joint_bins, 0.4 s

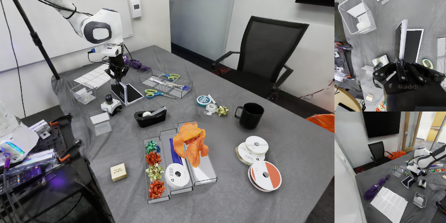R joints 26 19 -14 -129 10 140 91, 495 106 118, -13 1 -99, 99 3 -13, 8. Camera 262 -714 603, 41 62 -67, 81 -59 -5

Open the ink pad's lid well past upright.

133 115 126 102 122 161 134 0
